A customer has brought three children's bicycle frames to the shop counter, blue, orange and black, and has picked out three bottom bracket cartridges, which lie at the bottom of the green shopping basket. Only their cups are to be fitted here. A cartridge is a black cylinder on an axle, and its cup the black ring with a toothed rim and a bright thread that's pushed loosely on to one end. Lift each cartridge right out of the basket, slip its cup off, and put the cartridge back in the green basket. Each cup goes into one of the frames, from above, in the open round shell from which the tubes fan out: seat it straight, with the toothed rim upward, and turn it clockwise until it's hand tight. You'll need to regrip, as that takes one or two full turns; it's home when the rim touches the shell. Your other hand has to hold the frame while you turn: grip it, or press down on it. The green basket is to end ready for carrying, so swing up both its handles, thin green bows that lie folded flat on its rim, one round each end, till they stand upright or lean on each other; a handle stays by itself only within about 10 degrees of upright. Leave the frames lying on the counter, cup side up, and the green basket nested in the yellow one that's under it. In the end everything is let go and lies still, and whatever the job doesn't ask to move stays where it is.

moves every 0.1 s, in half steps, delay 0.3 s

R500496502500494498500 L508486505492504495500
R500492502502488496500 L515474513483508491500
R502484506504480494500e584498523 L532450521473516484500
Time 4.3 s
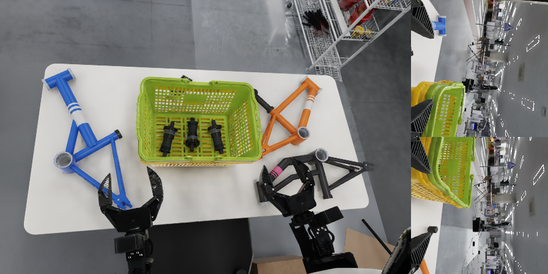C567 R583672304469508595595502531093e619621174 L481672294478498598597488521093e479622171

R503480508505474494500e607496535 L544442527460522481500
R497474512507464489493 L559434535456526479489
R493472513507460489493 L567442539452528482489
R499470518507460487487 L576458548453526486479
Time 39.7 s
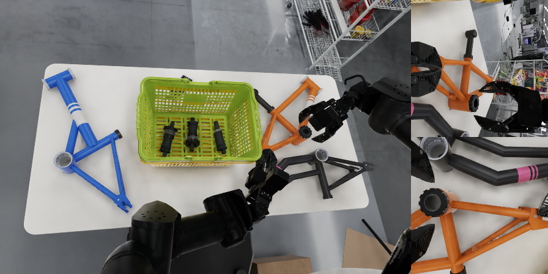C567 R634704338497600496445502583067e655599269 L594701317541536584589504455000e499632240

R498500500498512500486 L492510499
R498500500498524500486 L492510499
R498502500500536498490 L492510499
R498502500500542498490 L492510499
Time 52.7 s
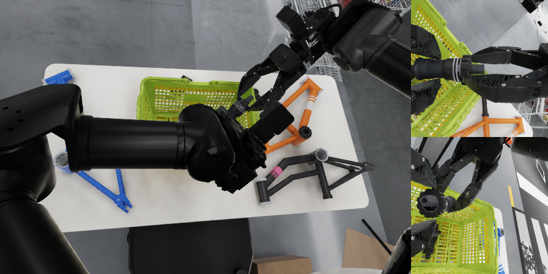C567 R552646329440561448465538586056e630578292 L545655324513568572578537450034e456589270

R502506500500500500478
R502502500500500500478
R506496505500500500482 L500502498
R509490507500500500486 L498504496
R520480518500500500486 L491508493
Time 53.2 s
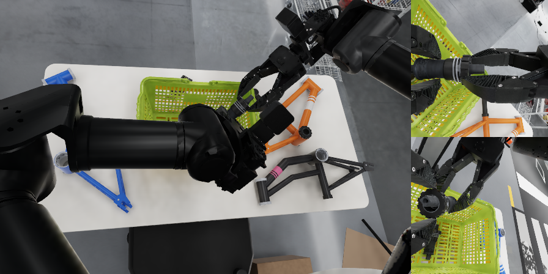C567 R553647328440561448465538586051e630578292 L545655324513568572578537450034e456589269

R526470528502500500486 L485516489
R535460537 L479522488
R537452539 L479524484
R531462534 L479528488492498501490
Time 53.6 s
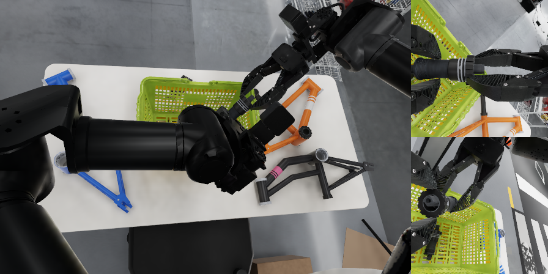C567 R555644330440561448465539585049e630577292 L545655324514567573578537450034e455589269

R522474522506500500490 L477532494484496501490
R539502509519490492490 L464540507476490504490
R558520501535480487490 L457544514470486504490
R573538490543470482490 L451552516466482505490
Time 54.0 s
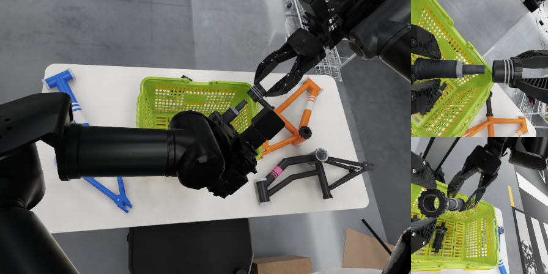C567 R562638336440561449466538586049e630574292 L541659322513570571579536450034e453589267

R579546482546464478490 L451556516464480505490
R580554477546460478490 L449560514464478507490
R580556477544456478490 L451560510465476509490
R582560475541452481490 L454564502467474511490
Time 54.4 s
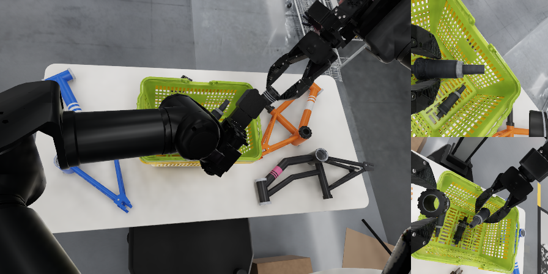C567 R575644336455579458455521587049e640570289 L532669324504584555583527452034e454588269

R584560475539450481490 L454568496469474513490
R590564477535448483490 L457572485471476514490
R588566477531444485490 L460574479475478516490
R593566478525440490490 L468572473479480516490
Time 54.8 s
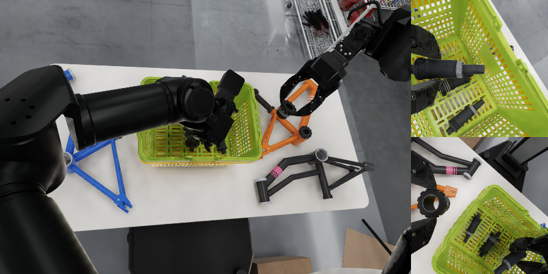C567 R592657333480595477431503573049e652567284 L522680326491594533590522462034e460588273

R595566478521436490490 L470570470483482513490
R595562480515438491490 L474566472487484511490
R589556483509440493490 L474562474489486511490
R581546487505444494490 L480558478491490509490
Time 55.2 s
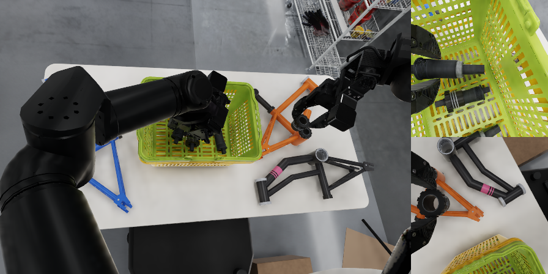C567 R610670330495600494407497537049e659567278 L514693324477596517592527473034e469592275

R577540490504448494490 L484554481493494507490
R564532493502454494490 L487548487
R558528493500460494490 L487542489
R546522494500466496490e505510494 L489536491
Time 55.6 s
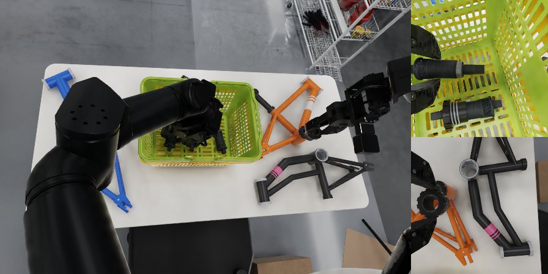C567 R627681328501600501400501494049e662568276 L509704321470595509593531480034e475596275

R538518495500472498490e507510491 L491532491
R524512496500480500490 L493524493
R518508497500484498490 L493520493
R508504497498492500490 L497512492498500500516
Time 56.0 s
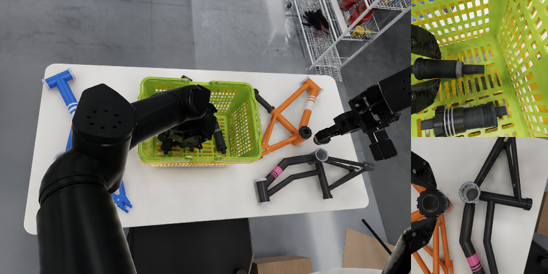C567 R638687327504600503406504467049e662569275 L507711321469595508593532480034e478599275

R504500498 L499506490498500500516
R502498504 L499504490498500500514
R502498504 L499506492498500500506
L497506492
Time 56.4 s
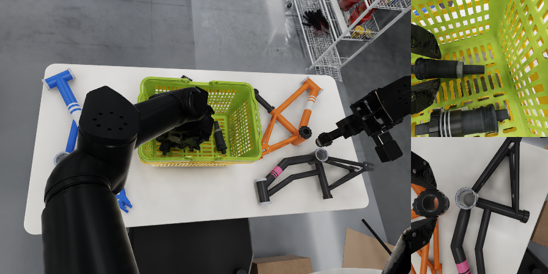C567 R641688326503600502409504458049e663570274 L506713321469595508593532480038e479600275

L499506492
L499504492
L500504494
hold
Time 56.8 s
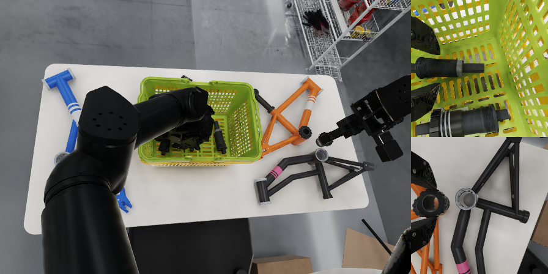C567 R641688326503600502409504458049e663570274 L506713321469595508593532480048e479600275

hold
hold
hold
R500500498500492498490 L508476499
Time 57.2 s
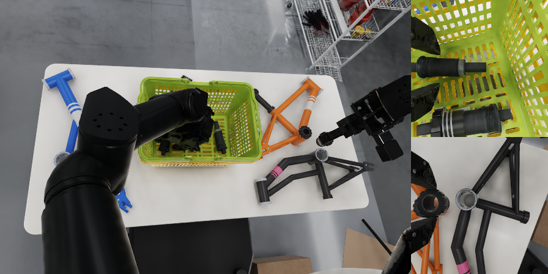C567 R641688326503600502409504458049e663570275 L506714320469595507593532480048e479600275

R498500496500486498490 L516454497
R493502491500478500490 L532418501501498492500
R495502488498472500490 L539394507501498486500
R497502486498466500490 L545380510502496478500
R497502486498460500490 L549378510502496474500
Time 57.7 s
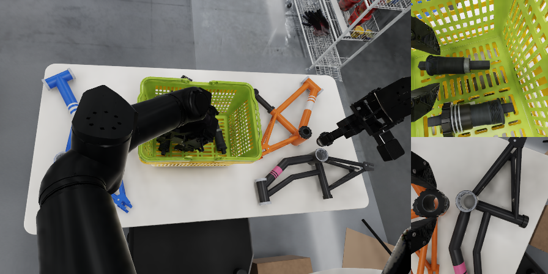C567 R641688326504600503412505452049e663569275 L508708318469595506593531479048e477598275

R493504483498456500490 L554382500502494472505
R493504483498454498490 L557384491504494472505
R492504481498454500490 L564396473504496472507
R494504480498454500490 L567404460504496472500
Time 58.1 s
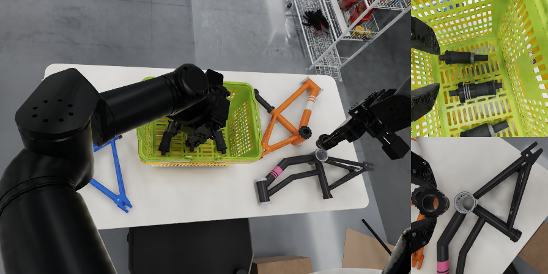C567 R640689325504600503428505431049e663568274 L519686317484599505597516481048e466591274

R496504480498454500490 L574422442504494472506e458474481
R494504480498454500490 L577434432504494474500e464480483
R496504480496456498490 L578460419504496478505
R496504478496456498490 L586478417504494478500
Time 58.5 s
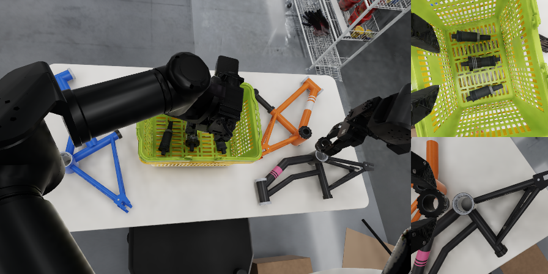C567 R639689322504600503455505411049e665565273 L533666310505600506599496485055e457587271

R494504480498454500490e515496485 L589510412502492480505
R494504478498454500490e517496483 L591530414503492484500
R496506476496456500490 L590558420501492488500e544562498
R494504478496454500490 L588572427499490490500e558566499
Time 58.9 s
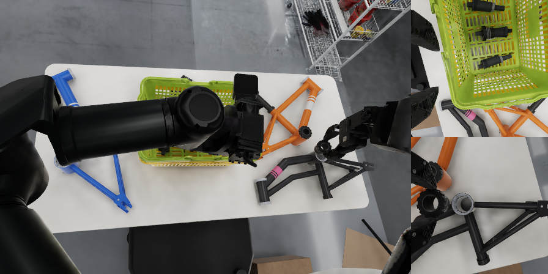C567 R638690319504600503486504401049e666563271 L549659296520597510598481490060e454589268

R497504482498456498490 L580588441500488496500
R496504480498456498490 L580594449498486498500
R497504482496460500490 L577602458498486500500
R497504482496464500490 L575604462500486500500
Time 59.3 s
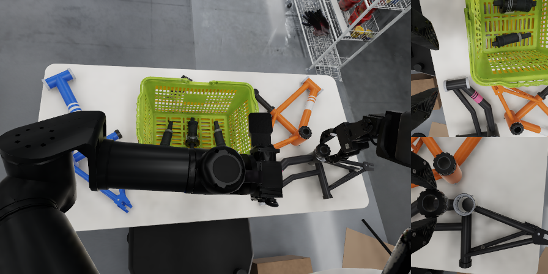C567 R637690316504600503520502402049e669561269 L566671283527595514596473497063e463601267

R499504488498472500490e483472517 L568600468500484502500
R499502490498476500490e476468524 L562594471498486502500
R504500496500480498490 L548572478498488502500
R504502496500484498490 L535556485500490502500
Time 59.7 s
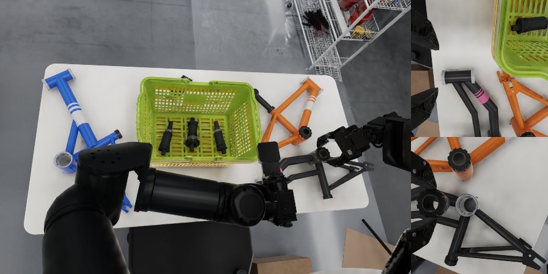C567 R636691313503600502546501411049e669559269 L581691277525595518596473508063e479614263

R500502494500492500490 L521528492e526522476
Re489488509 L508508495e507512483
Re491490509
hold
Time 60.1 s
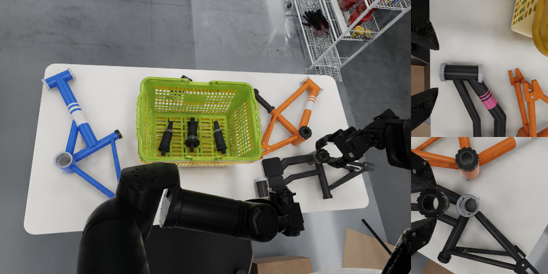C567 R636691312504600502557500418049e666555272 L589704273522596519595475515063e491622258

hold
R496500496
R498500496
hold
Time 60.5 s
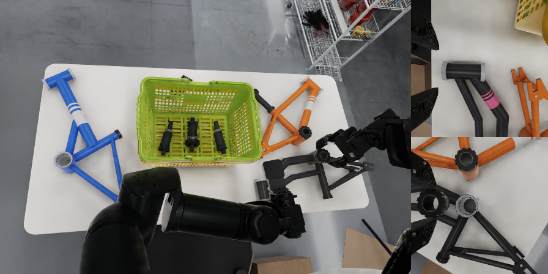C567 R637691312504600503557500418049e665554272 L590705273523596519595474516063e492623256

hold
hold
hold
hold
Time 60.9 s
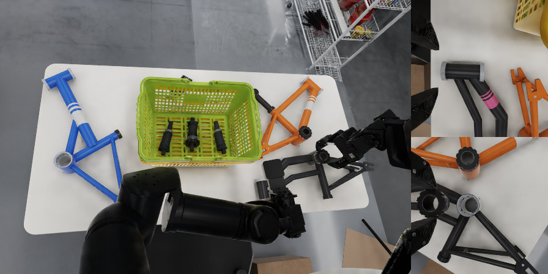C567 R636691311504600503557500418049e665554272 L590705273522596519595474516063e492623256

hold
R508504505 L502506500
R517508513498500502490 L504510502502500500500
R534512519 L508516503504500498500
R542514525498500502490e491504509 L512518501
R544516523e489506511 L512524503504502498500
R548516522498502500490 L514526505506502498500e510516477
R533520513 L512528501e512518475
